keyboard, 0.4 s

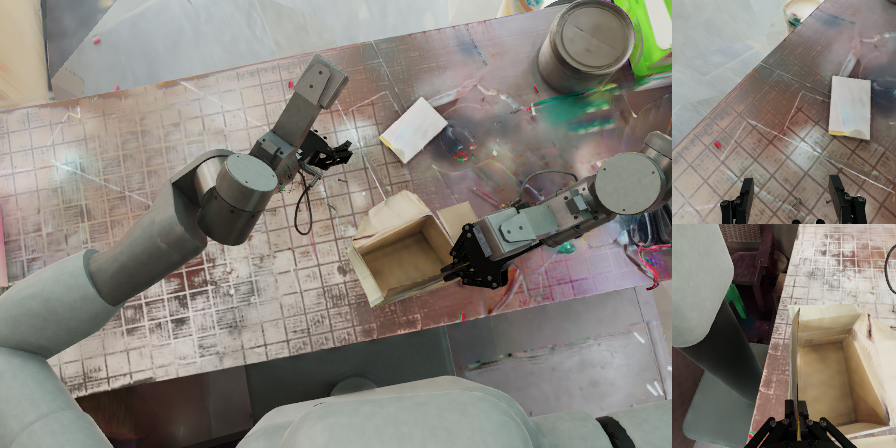R 151 847 84, -69 65 -33, -36 9 93, 2. L -20 866 286, 37 77 52, 81 2 -59, 70. Camera 961, 0 98 17, 100 0 0

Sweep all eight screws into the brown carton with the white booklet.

R> d45 r1 s12 k1 q1 x2 L> d43 f14 w2 k2 e4 j1
